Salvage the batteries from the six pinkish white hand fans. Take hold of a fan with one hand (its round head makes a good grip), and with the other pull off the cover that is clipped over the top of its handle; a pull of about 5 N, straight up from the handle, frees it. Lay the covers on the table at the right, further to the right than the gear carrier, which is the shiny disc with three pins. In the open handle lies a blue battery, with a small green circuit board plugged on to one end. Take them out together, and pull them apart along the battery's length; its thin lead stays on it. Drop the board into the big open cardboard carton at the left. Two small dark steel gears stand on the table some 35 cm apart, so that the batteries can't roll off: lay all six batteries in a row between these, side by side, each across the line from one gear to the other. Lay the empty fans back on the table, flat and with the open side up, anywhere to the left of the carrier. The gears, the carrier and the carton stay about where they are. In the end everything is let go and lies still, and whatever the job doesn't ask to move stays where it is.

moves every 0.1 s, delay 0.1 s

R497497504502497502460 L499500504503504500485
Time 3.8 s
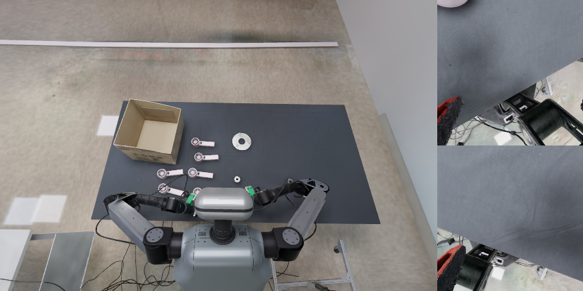C568 R547788269479598498594521525097 L473793260545589495584456469096

R495496508504494504460 L498500507505508499485
R492492515508489507466 L495501514509512499492
R491489521511486508485 L492501518512515499500
R490487525512485509495 L490501521514517498500
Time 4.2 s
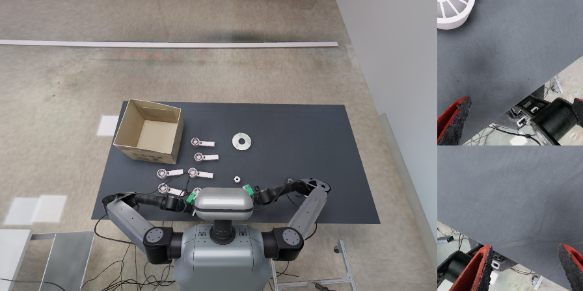C568 R544786272471596502588526539052 L473793264546589497578459452082

R489487527513485510500 L489502523514518498500
R489489529514485511500 L488502524514517499500
R489490529513484510500 L489501525515517499500
R490492530513485510500 L489501524515518498500
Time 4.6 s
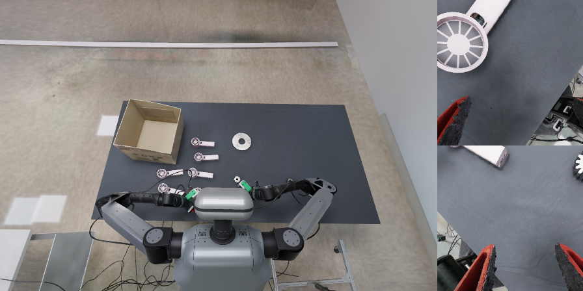C568 R537780281454588509569529566049 L470793272549587502558470424082

R488493531513485510500 L488502523515518498500
R489496530512485510500 L488502523514517499500
R488497530512485510500 L489502522513516499500
R489501530512485510500 L491501520511514499500
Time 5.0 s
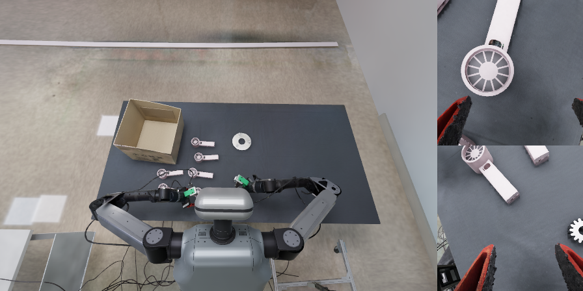C568 R530776292437577511544524586049 L467793281554584506532487406082

R488503530512484510500 L491501517510512499500
R488505529511485510500 L494500513508509499500
R487506527510486510500 L495501509505506499500
R488507522507488508500 L497501505502503500500
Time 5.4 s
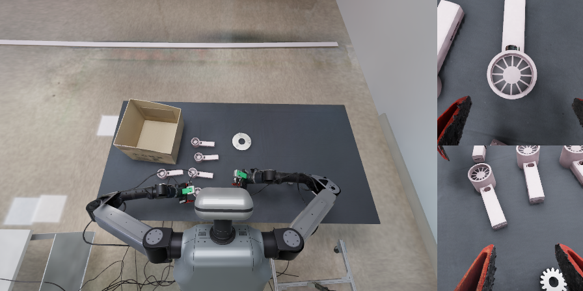C568 R524776305422563507515508599049 L464794287557582508514500401082

R490507519506490507500 L498501502
R492506514505493505500
R494506510503495504500
R497504505502497502500
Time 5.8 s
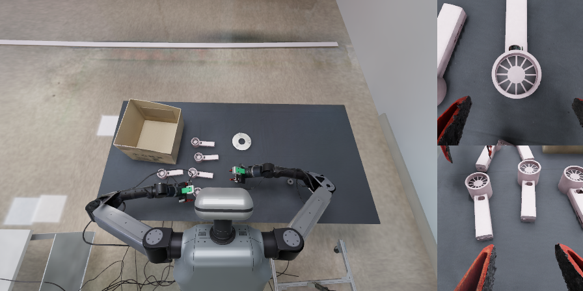C568 R521777310417556502503501600049 L464794288557582508514501401082

R500504503
R501503501
R501503501
R501503501
R501503501
R501503500
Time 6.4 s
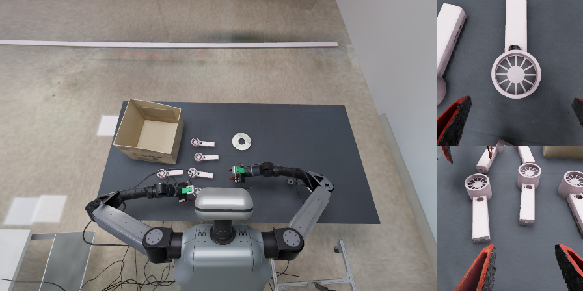C568 R520777311417555502501499600049 L464794288557582508514500401082

hold
hold
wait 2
L506506502
L513513503
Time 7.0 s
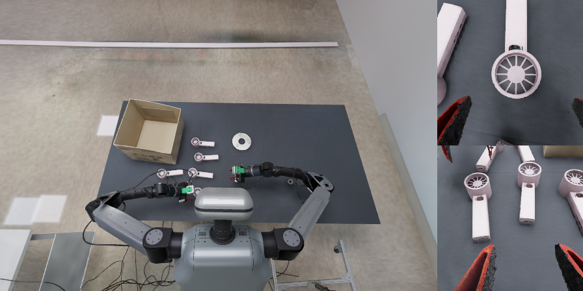C568 R521778311417555502502500600049 L464794288557582508514500401082

L521523503
L527529501
L525531499
L523529497
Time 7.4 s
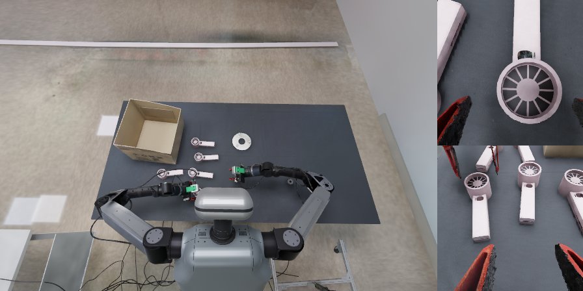C568 R521778311417555502502500600049 L470802291556582510515501401082

L516523496
L512518495
L508509496
L505503497
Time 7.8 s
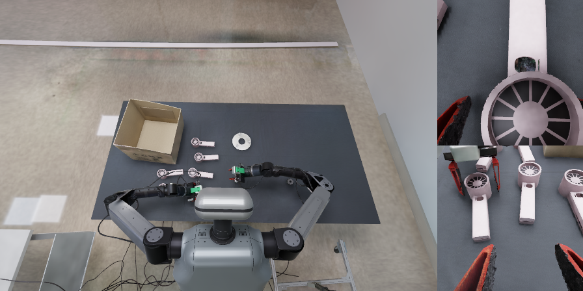C568 R521778311417555502502500600049 L474811291556583508514500401082

L503501498500501499460
L502501499500501499460
L502500499500500499460
L501500499500500500460
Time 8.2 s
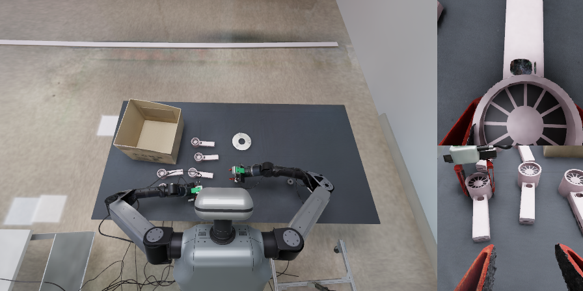C568 R521778311417555502502500600049 L474811291556582508514500401057

L502500498500500500460
L502500499500501499460
hold
hold
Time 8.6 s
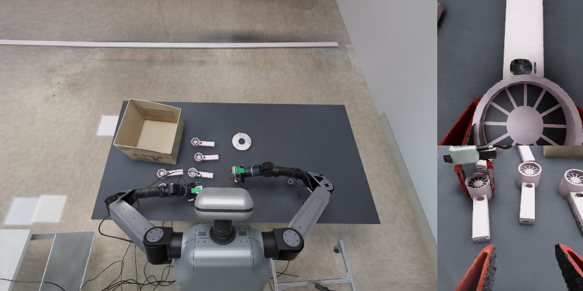C568 R521778311417555502502500600049 L475811291556582508513501401057

hold
hold
L500492499
L500483499
L501467502
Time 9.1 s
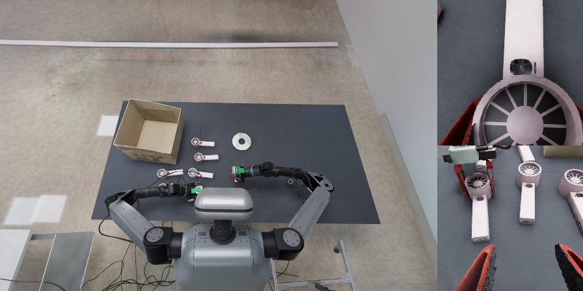C568 R521778311417555502502500600049 L475810290556582507513499401057

L503454507
L516456523503503500490
L529463536504507500490
L542476544504508499490
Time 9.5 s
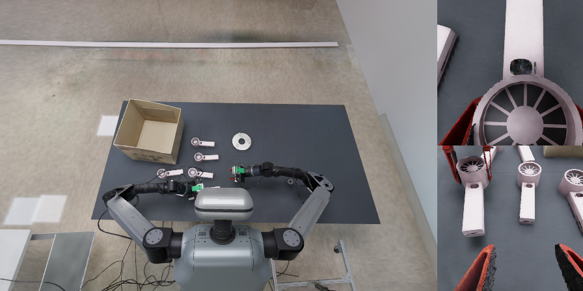C568 R521778311417555502502500600049 L478798292556583504512497401057

L547487546504509499490
L542493538503508499490
L538493531502506499490
L529494523502505499490
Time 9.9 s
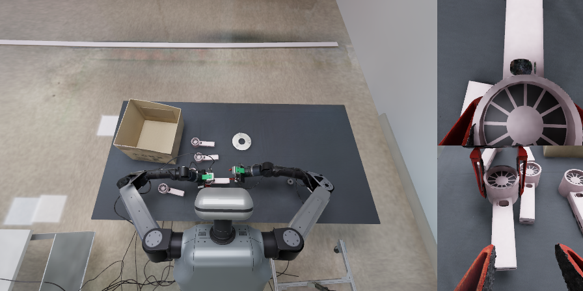C568 R521778311417555502502500600049 L492795307556583501503499400057

L524494518502504499490
L514494510
L507494505
L502495503
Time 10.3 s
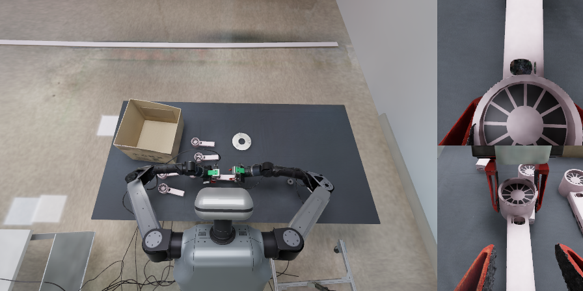C568 R521778311417555502502500600049 L500795312556583499499499400057

L501495502
L501496502
L500498502
hold
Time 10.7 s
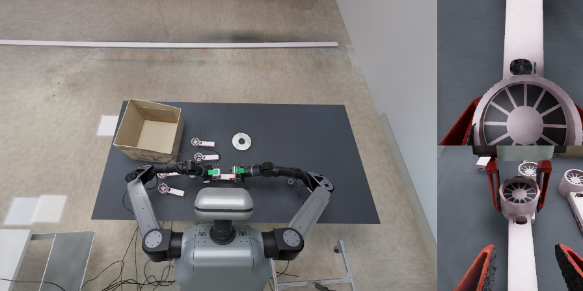C568 R521778311417555502502500600049 L500794313556583500499500400057

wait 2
R498509500
R496519501
R493527499
R492530498
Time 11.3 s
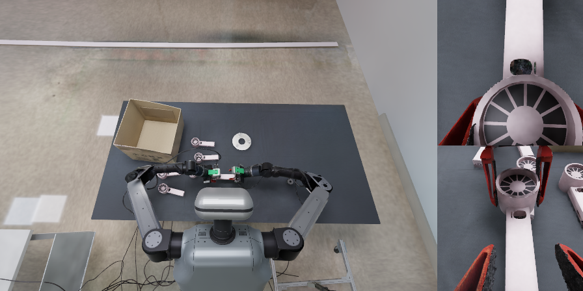C568 R520783312417556502503500600049 L500794313557582500499500400057

R493525498
R495519498
R497511499
R498507499
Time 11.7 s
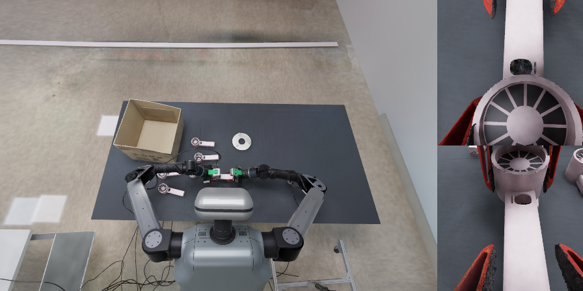C568 R519792312417556502502500600049 L500794313557582500499500400057

R498503500
R498500499
R498499499500500500460
R498499500500500500460
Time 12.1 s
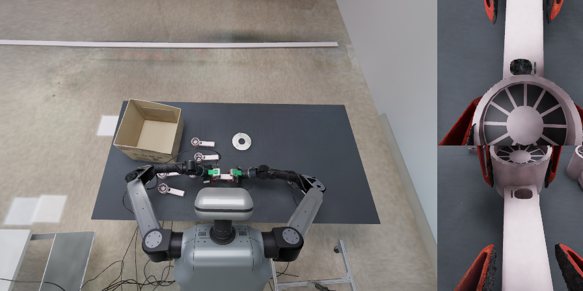C568 R519793312417556502502500600042 L500794313557582500499500400057

R498499499500500500466
R498499499500499501469
R499499500500499501469
R499499500500500500469
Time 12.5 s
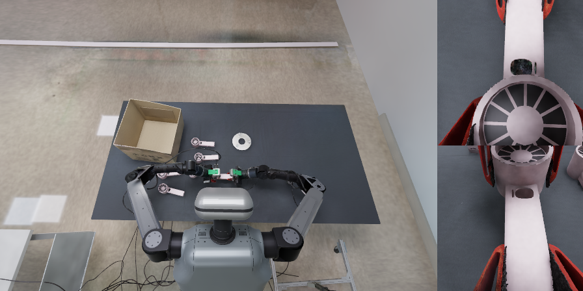C568 R519793312417556502502500600032 L500794313557582500499500400057

R498497499505500500490
R499496499509500500490
R500493499511500501490
R500492498513500501490
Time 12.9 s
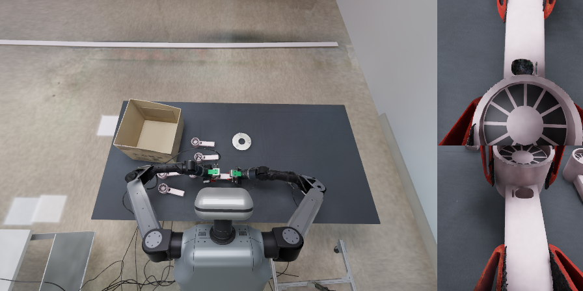C568 R518793312418556507503492600032 L500794313557582500499501400057

R500491498508499501490
R500489497
R501486499
R501484499
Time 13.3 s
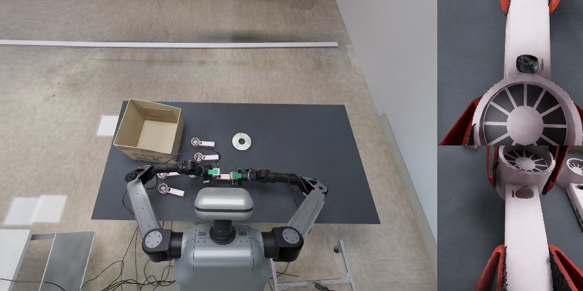C568 R519790311418556511502483598032 L500794313557582500499500400057

R504481500
R508479500
R507486500
R505495501
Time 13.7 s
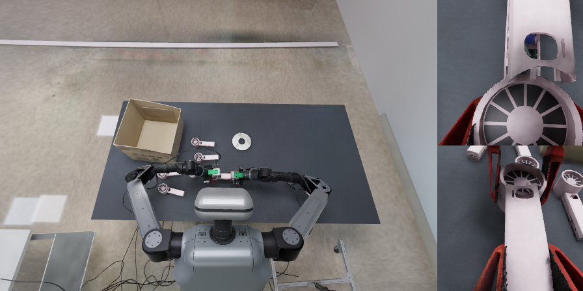C568 R519784311417554511501483599032 L500794313557582500499500400057

R503499501
R503500501
R503500501
R503500501
R502500501
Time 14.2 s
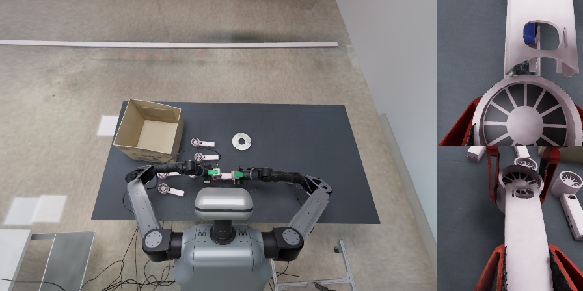C568 R520783311417554511502483599032 L500794313557582500499500400057

hold
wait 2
R513500500
R525500499
R545503495498502500490
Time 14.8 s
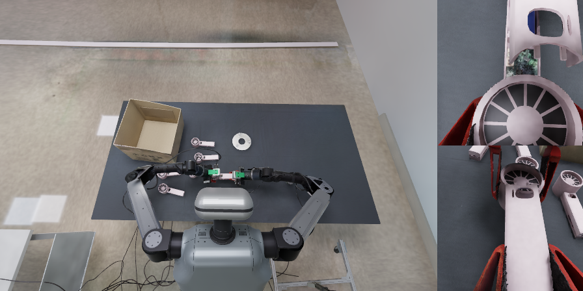C568 R523783310417555510501483599032 L500794313557582500499500400057

R557506489497502500490
R566510482495503499490
R568514476493503498490
R568515472493503498490
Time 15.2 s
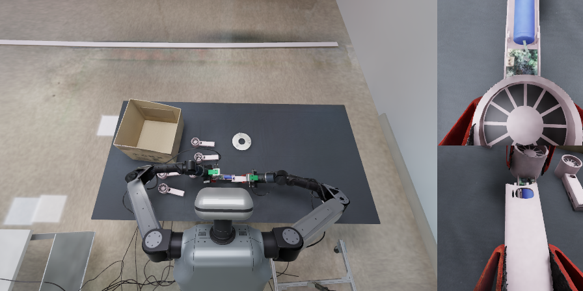C568 R543784305416554508500485599032 L500794313557582500499500400057

R568516470494503499490
R568517470493503498490
R568517469492503498490
R562524472494503498490
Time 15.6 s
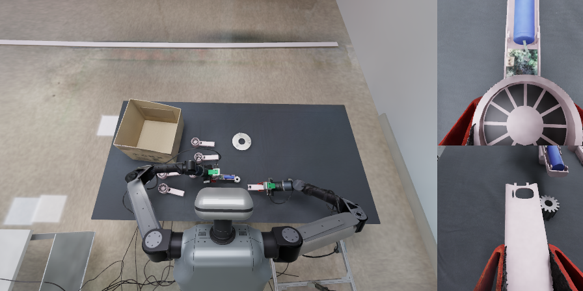C568 R567789293416554505500491600032 L500794313557582500499500400057

R557533474494503498490
R537540480494502499490
R520544487494501499490
R504537493496500500490
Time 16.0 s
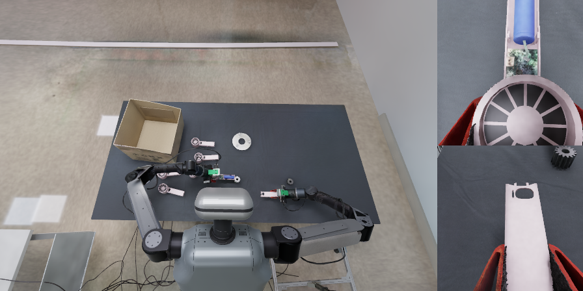C568 R587801285417556504503497600032 L500794313557582500499500400057

R497530496
R496520497
R497514497
R498507498499499500514
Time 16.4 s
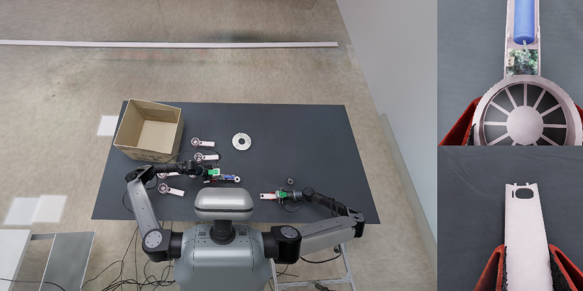C568 R587811283417556503503499600032 L500794313557582500499500400057

R499504499499499500511
R499502499499500500509
R499502499
R499502499
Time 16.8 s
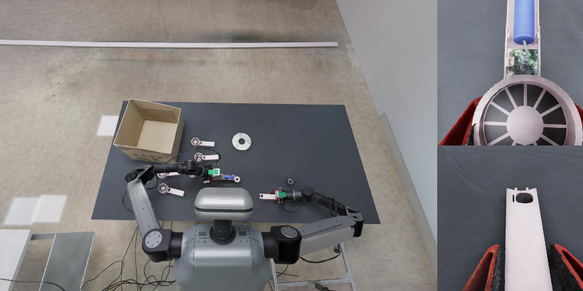C568 R587811283417556502503500600042 L500794313557582500499500400057

R498502499
R499501499
hold
hold
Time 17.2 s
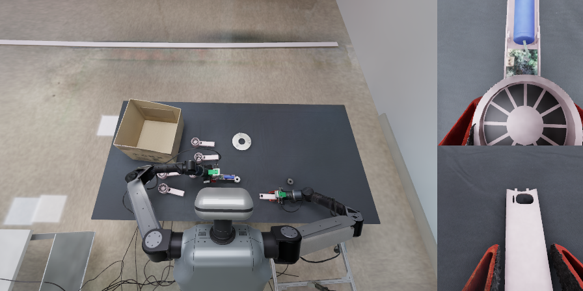C568 R587812283417556502503500600042 L500794313557582500499500400057

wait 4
R500489500
R500479500
R499462503
R498450506502500498500
R483450515503500496490
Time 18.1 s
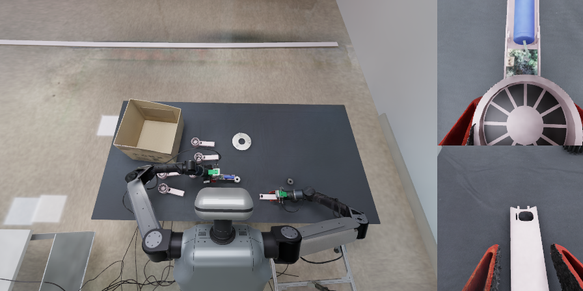C568 R585803282417556501503503600042 L500794313557582500499500400057

R469455524503500495490
R453469532504498497495
R446481535504498498500
R439487535503497498500
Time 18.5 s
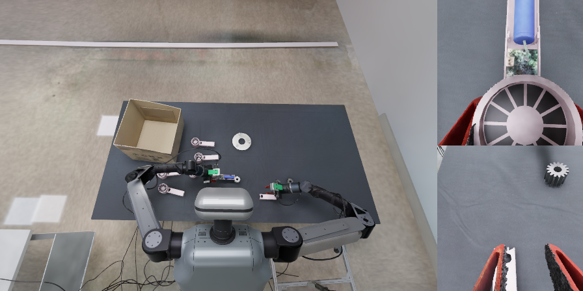C568 R574789291422562502505503600033 L500794313557582500499500400057

R438487534503496498500
R437488532504496498500
R436489529503497498500
R436490521502496498500
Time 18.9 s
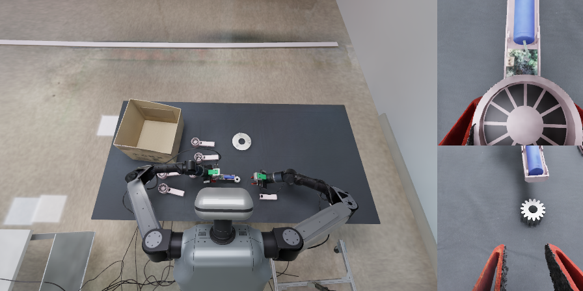C568 R552786305425566503506502600033 L500794313557582500499500400057

R436491515502496498500
R444494508502497498500
R450496503502497498500
R463497500501497498500
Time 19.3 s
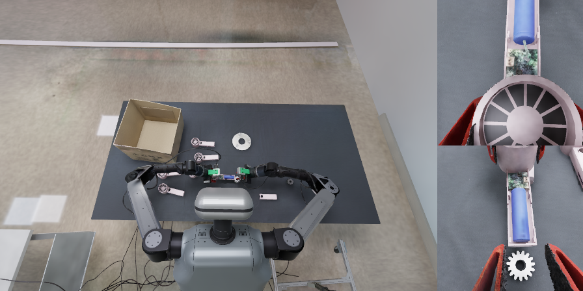C568 R531785311428570502505501600033 L500794313557582500499500400057

R470496498501497499500
R484497500
R494498500
hold
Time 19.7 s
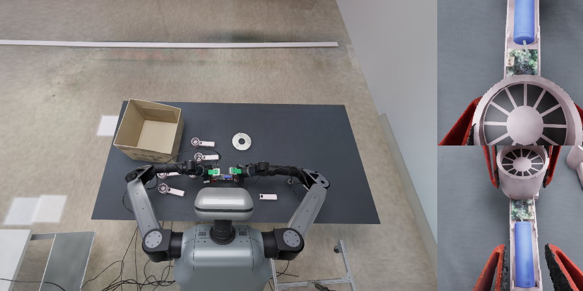C568 R521784311429570501502501600033 L500794313557582500499500400057

hold
hold
R501499502
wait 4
R498510501
R495520501
R495524500
R496522497
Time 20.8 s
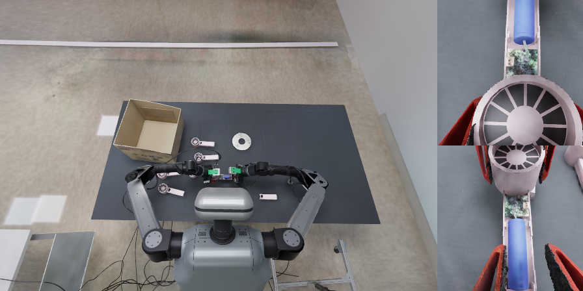C568 R521788312430571502503500600033 L500794313557582500499500400057

R498515498500500500493
R498510498500500500493
R498505499
R498503499
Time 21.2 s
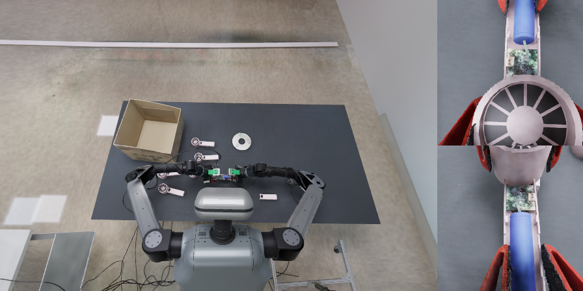C568 R521793312430571502502500600027 L500794313557582500499500400057

R498501500500500500474
R499501499500500500474
R499501500500499500483
R499501500500499501483
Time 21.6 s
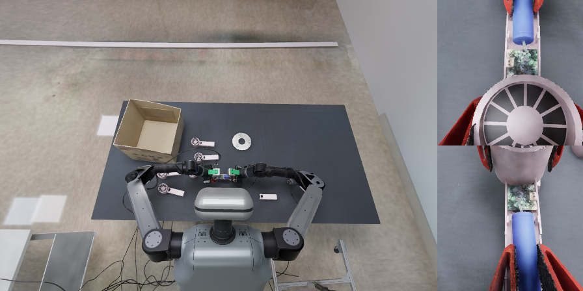C568 R521793312430571502502500600019 L500794313557582500499501400057

R499501500499500500483
R500498500
R499495499
R499491499
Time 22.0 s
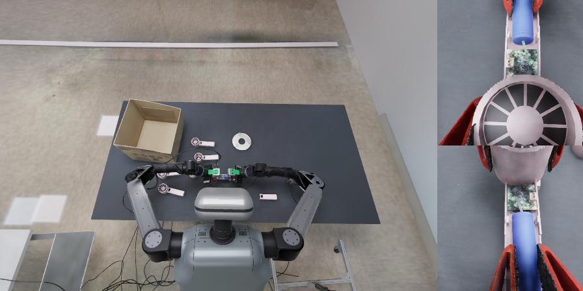C568 R521793312430571501503500600019 L500794313556583500499500400057

R500489499
R502480500
R505474500500500502490
R512477502
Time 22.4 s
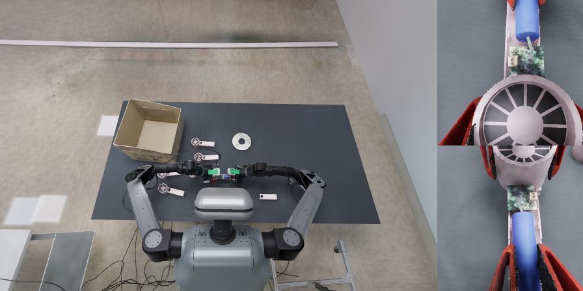C568 R520788311430571500502501600019 L500794313557582500499500400057

R517483502
R512490501
R505494501
R501497500
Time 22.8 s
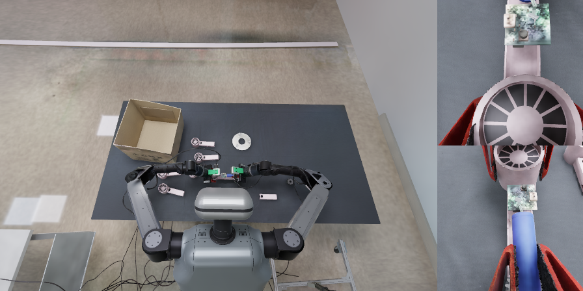C568 R525784312430571501503501600019 L500794313557582500499500400057

R500497499
R500497499
R500497499
R500498500
hold
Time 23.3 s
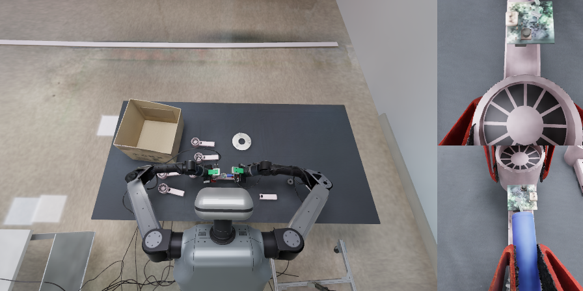C568 R525783311429571501503501600019 L500794313557582500499500400057

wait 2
L492500493
L485500486
L471501477499496500490
L461503471499492500490
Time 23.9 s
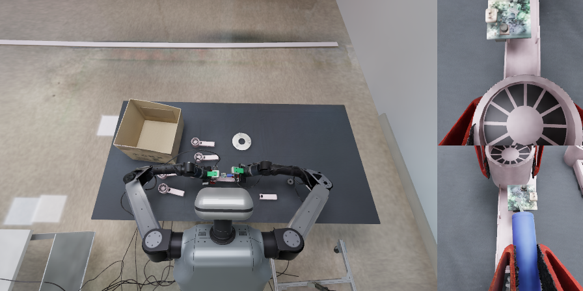C568 R525783311429571501502501600019 L498793309558582500498501400057

L452505464499490500490
L447506461498489501490
L453518465498490501490
L460528471498492501490
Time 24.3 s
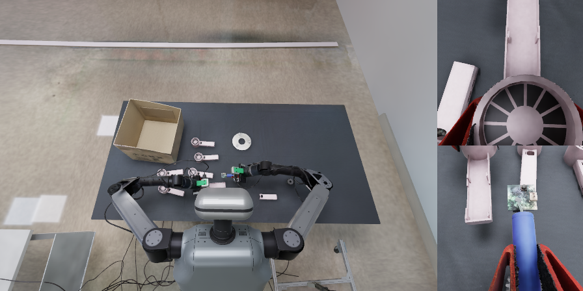C568 R525783311429571501502501600019 L482793297558581507509502400057

L474536480497495501490
L487537487497497500490
L495531494
L498523495
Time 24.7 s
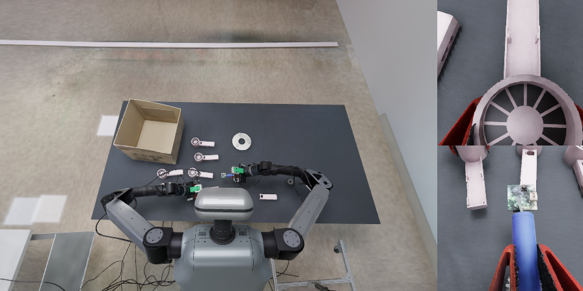C568 R525783311429571501502501600019 L474805291557582509515500401057

L501515497
L502511498
L502506499500500500521
L502503499500500500521
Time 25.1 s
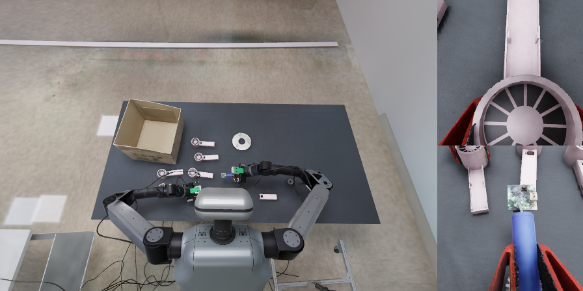C568 R525783311429571501502501600019 L473810290557582509516499401059

L501502500500500500517
L500502499
L500502499
L500502499
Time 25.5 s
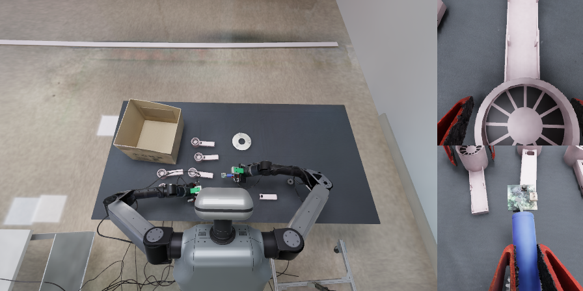C568 R525783311429571501502501600019 L474810290557582509515500401077

hold
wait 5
L500488500
L500476500
L502455504501502498500
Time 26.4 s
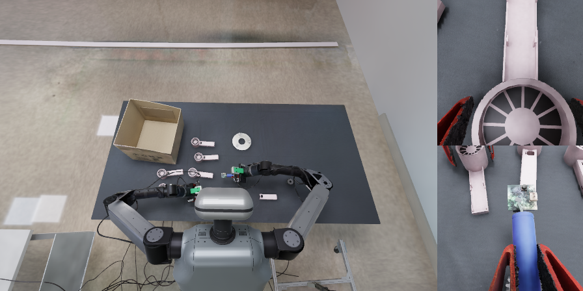C568 R525783311429571501502501600019 L474809290557582508516499401077

L501443507502503497500
L515444522503504496468
L529451534504505495468
L545464543505507493482
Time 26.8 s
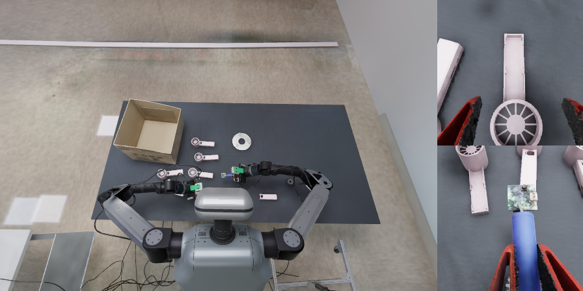C568 R525783311429571501502501600019 L478790292561579505512497401056

L553475544504508493500
L550482538503507494500
L546484531503507494500
L535487522502505495500
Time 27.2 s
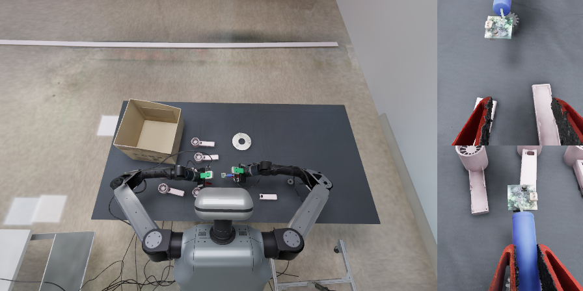C568 R525783311429571501502501600019 L495783307568574502504499400046

L527490517501504497500
L515493508501503498500
L507495503
L502497501
